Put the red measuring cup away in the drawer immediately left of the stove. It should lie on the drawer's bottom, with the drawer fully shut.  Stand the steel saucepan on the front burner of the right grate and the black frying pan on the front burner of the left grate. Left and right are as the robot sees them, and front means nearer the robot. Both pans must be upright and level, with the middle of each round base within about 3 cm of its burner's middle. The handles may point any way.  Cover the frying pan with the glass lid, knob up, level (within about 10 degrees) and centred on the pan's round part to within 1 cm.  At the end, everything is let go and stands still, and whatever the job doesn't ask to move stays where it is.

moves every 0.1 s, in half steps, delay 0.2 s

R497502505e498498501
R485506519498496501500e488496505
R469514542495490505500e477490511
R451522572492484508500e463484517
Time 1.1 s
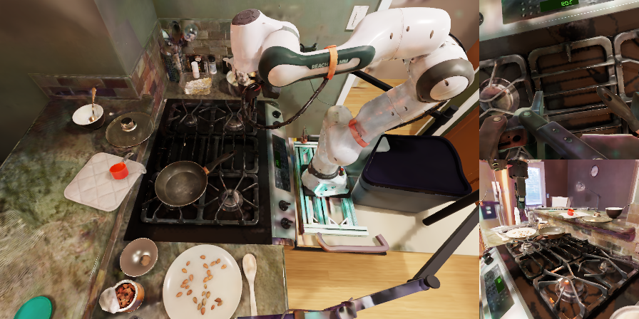C555 R514653400509599505476507403088e626586381

R439534604489478510500e449480524
R433546636491474512500e433476530
R432556662493470513500e421476534
R439564687499468514500e414476538
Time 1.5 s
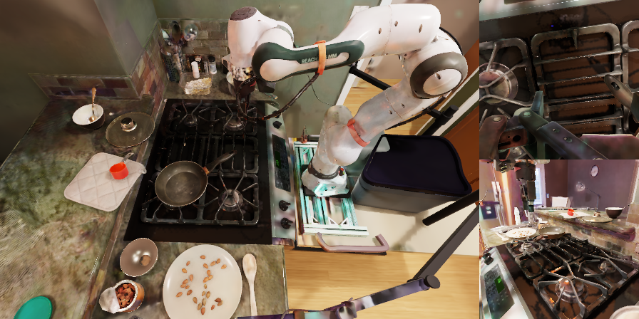C555 R506657411503600500485501401088e621584384

R450570708503468513500e407478541
R466576725509468513500e405482542
R487578734516468510500e404488544
R508580739521468507500e406492545
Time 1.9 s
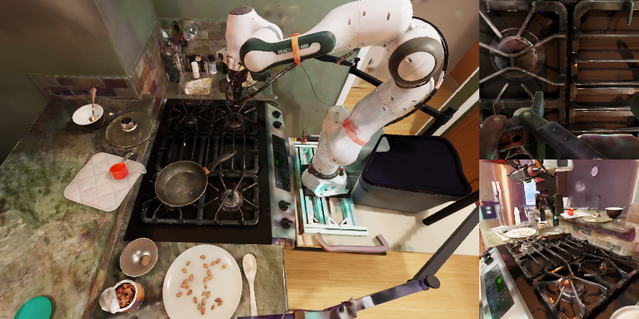C555 R499668439494600499500499400088e610581390

R532576735526468502500e411496544
R549568725528468497500e416500541
R563558708529470493500e424504539
R567546686529472491500e432506534
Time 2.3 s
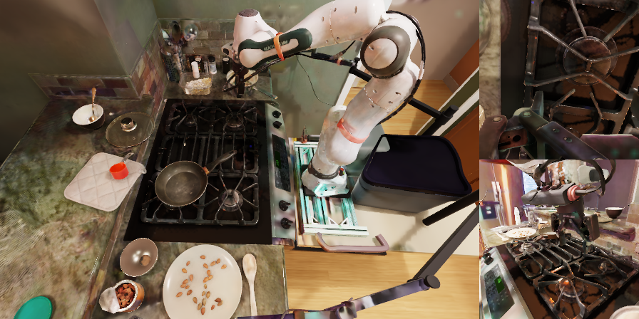C555 R503680474489599508515509402088e599580396

R566534657527476490500e443506529
R556524623523480491500e455506522
R538512586517486492500e467504515
R520502552512490495500e479504509
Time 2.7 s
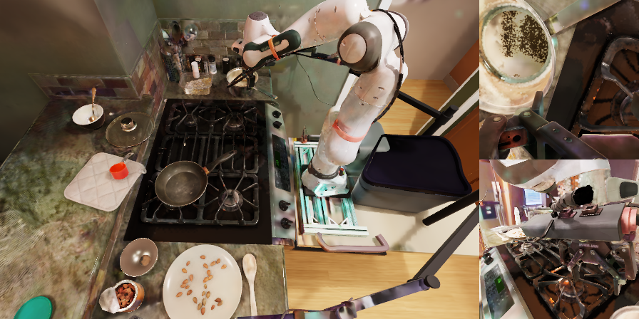C555 R513688498491598519526520406088e591581400

R507496531507494496500
R501494519505496497500
R502492515
R503492513
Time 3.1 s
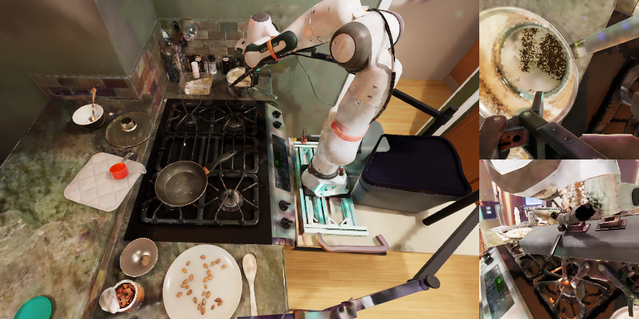C555 R516689503492597521529522407088e588581402

R503492513
R503494511
R502498509
hold
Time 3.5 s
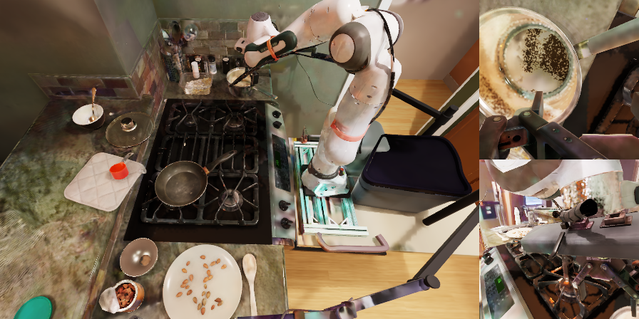C555 R516688504493597522530523408088e588581402

hold
hold
hold
hold
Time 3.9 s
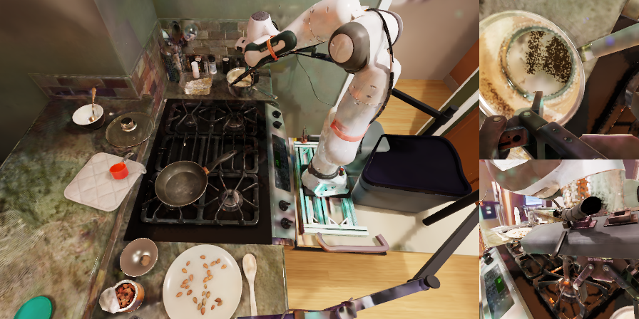C555 R516688505493597523531524408088e587581402

hold
hold
R497528503501498502477
R494558509501498502477
R493578511500496502481
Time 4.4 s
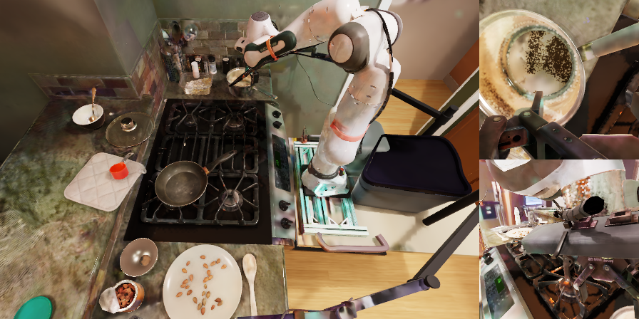C555 R516688505493597523531524408085e586582402

R494582509498498501482
R496576509498498501491
R496558509500498502487
R497544505500498502495
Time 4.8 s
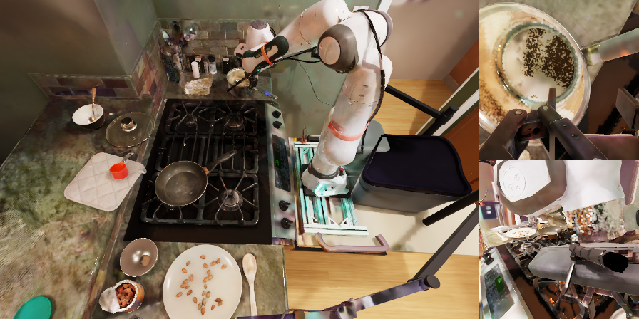C555 R514699507492597523533525409056e579583404

R498528501500500502495
R498518500
R497508497497500503495
R497504495
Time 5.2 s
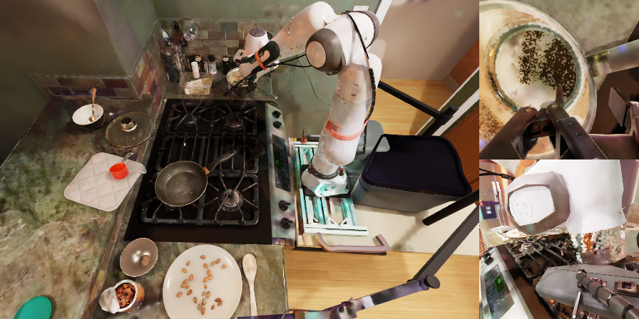C555 R514704508493597524534525409050e574585405

R497502495497500505492
R497500495499500504495
R497500495499500504460
R495500495499500504460
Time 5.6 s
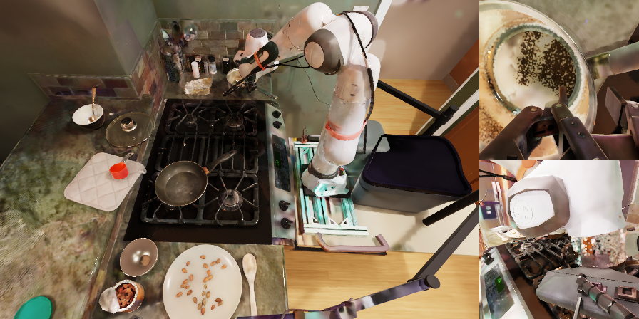C555 R515705508493597524534525409040e573585406

R498502493497502503463
R499502496498502501473
R501502496500500502483
R501500496500500500493
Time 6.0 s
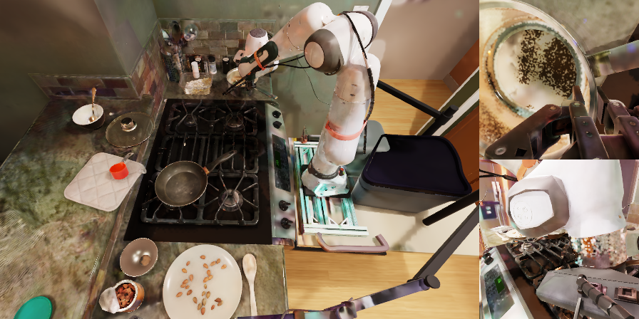C555 R514705508492597523533525409007e573585406

R501500496500500500493
R501500496500500500493
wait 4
R501466496
R501432496
R501394486
R497360481
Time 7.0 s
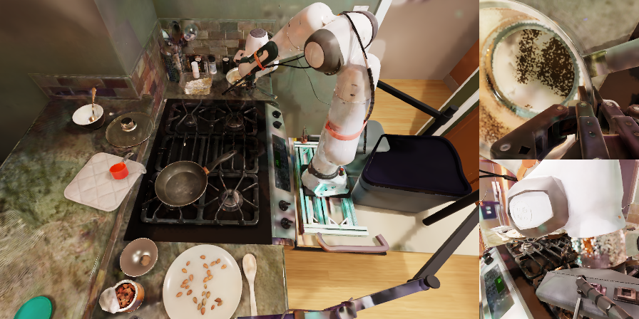C555 R514704508492597523534524409007e575584405

R492346475500502506493
R489348468500502506493
R493386478500504506493
R497422487
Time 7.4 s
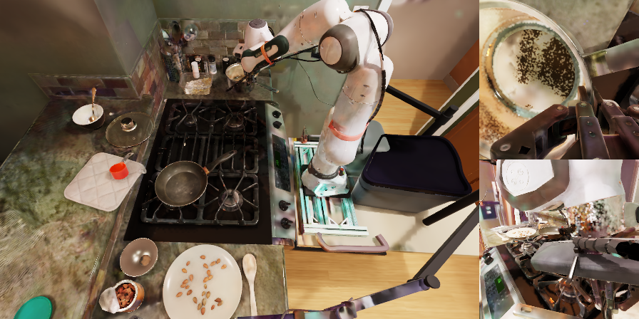C555 R514690504492597522535523409007e584582402

R498450500
R499466506
R496472507
R496470507
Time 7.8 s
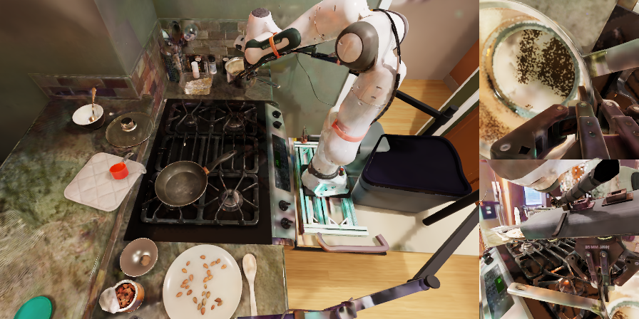C555 R514684501490597521534523409007e591581400

R496470507
R496472507
R499480506
R499490504
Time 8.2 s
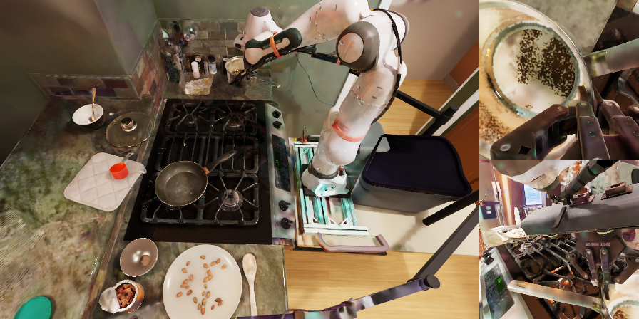C555 R514682502491597523533524409007e592581400

hold
R500504500
R500506500
R500506502
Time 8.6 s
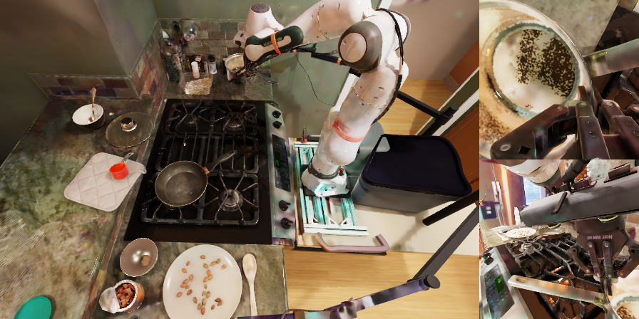C555 R513680502491597523532524409007e593581400

R501506502
R501506502
R497506472
R492506442
R488504417
R485500395
R487494387
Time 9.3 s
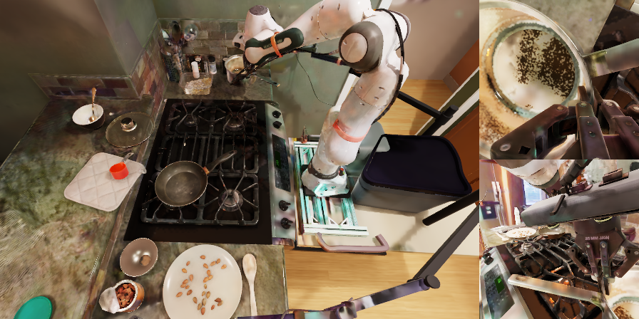C555 R512681498493597524532525409007e595581399

R491492386
R496490386
R498492386
R499494388
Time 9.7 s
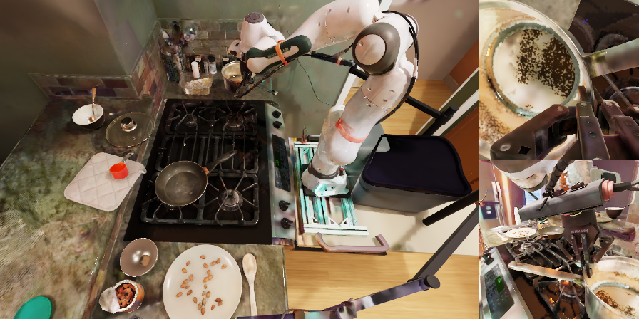C555 R509682483493597523533524409007e601581396

R499494390
R501496391
R500496393
R500496395
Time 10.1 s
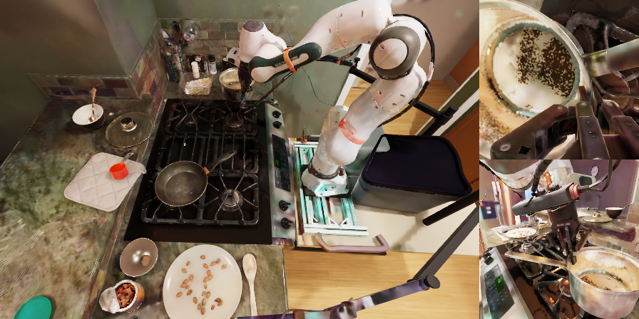C555 R507681468492597523533524409007e608581393

R500496395
R499502397
R501510397
R503526420
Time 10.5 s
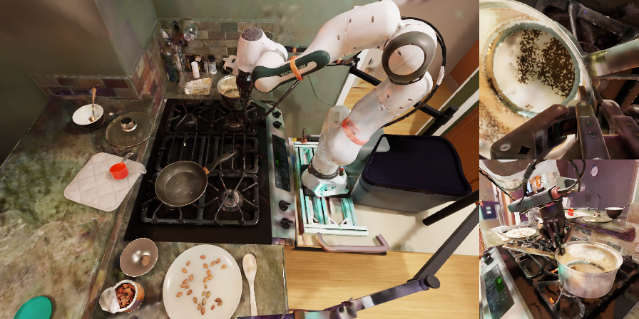C555 R505682453491597522533524409007e613582390

R508542442
R510546469
R505544487
R501536494
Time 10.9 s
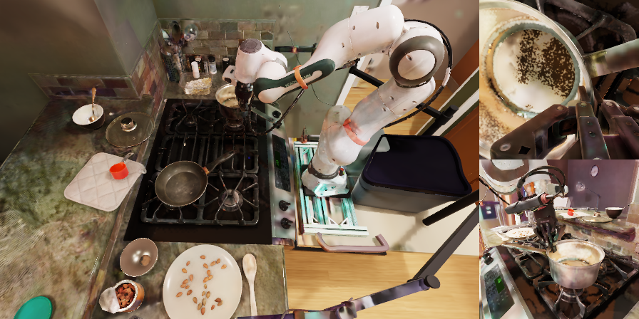C555 R505686443492597522533523408007e615582389

R498530500
R497522503
R499516506
R499510506502500500533
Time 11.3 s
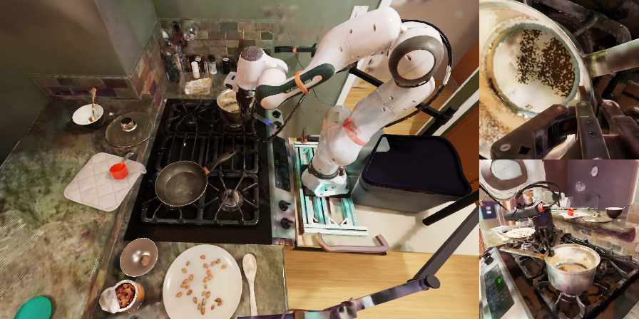C555 R505690441492597522533524409007e615582389

R500506506502500500533
R500506506502500500531
R503508503500500500522
R510480492500500500512
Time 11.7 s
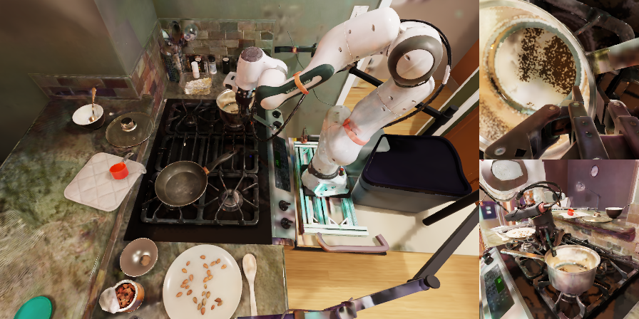C555 R504689442491597523533525409027e615582389

R517450484
R513428464495504497500
R509418449491508496500
R489444429478518499500
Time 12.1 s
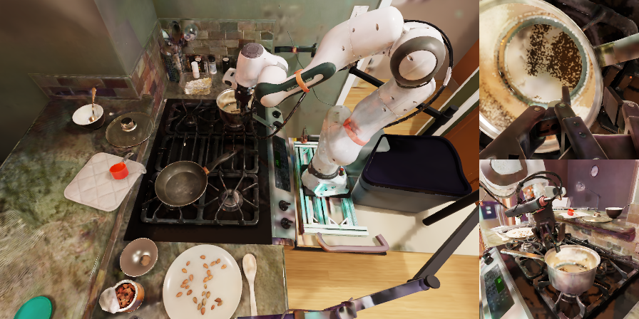C555 R504683443490596525532527409039e617583388

R473476417468528498500
R460508414462534497500
R450526413460538494500
R443536416458538494500
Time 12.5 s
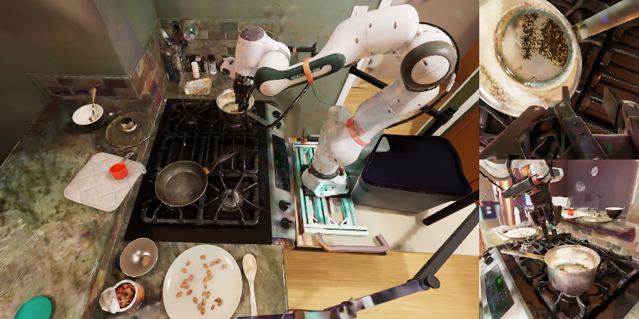C555 R500672433488598515521517404039e620584388

R437540416458540494500
R436538418456540493500
R436536418456540493500
R436534420458540494500
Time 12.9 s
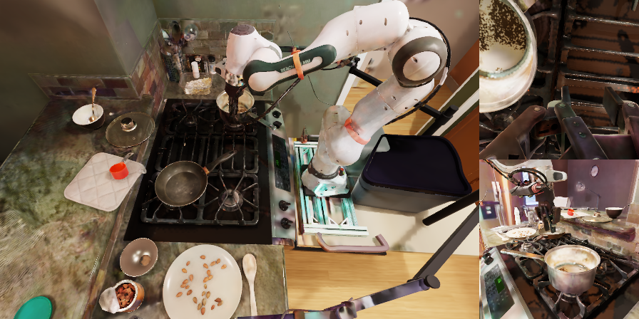C555 R492673421488599497502498400039e613582390

R436534420458540494500
R433534421458540494500
R433536423458540496500
R432536427457542498500
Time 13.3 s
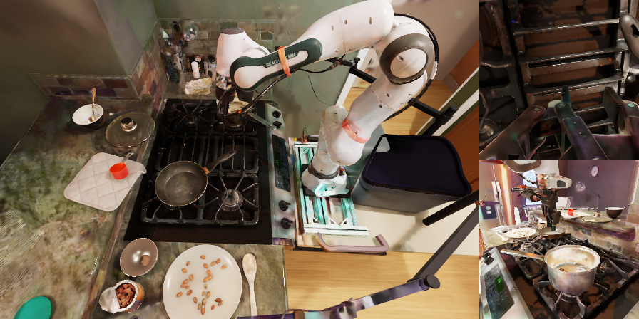C555 R482674408485597480483478404039e605580391

R431538431459542498500
R434542434464538497500
R437544439470532497500
R453542457480522497500
